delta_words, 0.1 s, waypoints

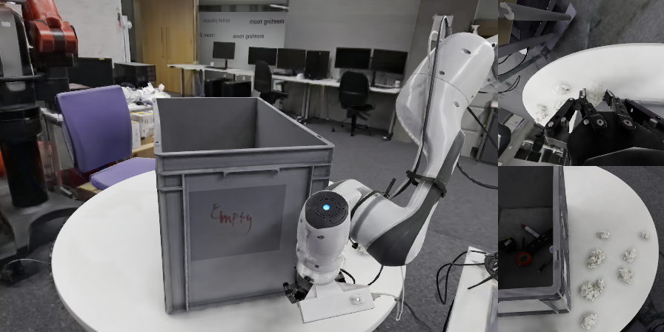R 172 569 596, 11 92 37, -97 17 -14, 45. Camera 649, 2 37 93, 100 -5 0

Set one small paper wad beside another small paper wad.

R right 34 down 18 away 6 tipaway 1 cw 1 close 40
